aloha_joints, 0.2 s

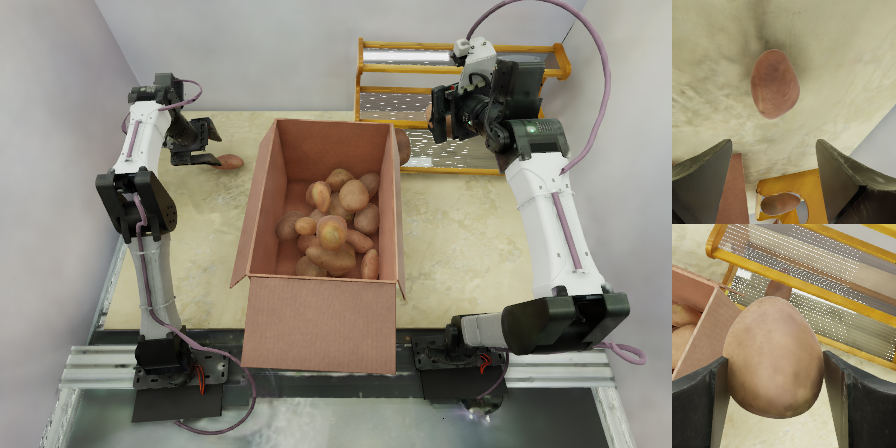R joints 0 78 88 -39 -11 -12, 393 -278 333, 86 19 -48, 27 -96 9, 69. L joints 1 144 143 -75 6 -90, 540 264 92, 23 -11 -97, 97 3 23, 67. Camera -122 -17 859, 48 -4 -88, -6 -100 1
[0.020, 2.515, 2.494, -1.302, 0.105, -1.578, 0.76, -0.008, 1.363, 1.543, -0.682, -0.195, -0.209, 0.78]

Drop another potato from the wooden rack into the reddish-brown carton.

[0.019, 2.504, 2.486, -1.310, 0.101, -1.578, 0.77, -0.004, 1.404, 1.557, -0.739, -0.179, -0.233, 0.31]
